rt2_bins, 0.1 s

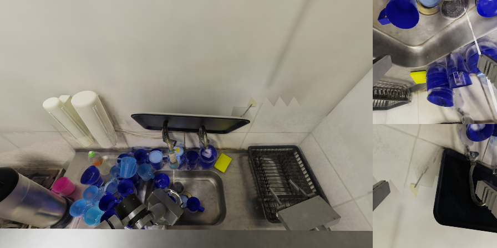R 304 -362 500, 94 21 -28, -28 92 -26, 78. L 331 51 274, 51 -30 -80, 63 77 12, 78. Base. Camera 81 -2 1109, 66 0 -75, 0 -100 0

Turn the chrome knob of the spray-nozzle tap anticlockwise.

0 138 146 120 128 122 139 4 128 128 128 128 128 128 1 128 128 128
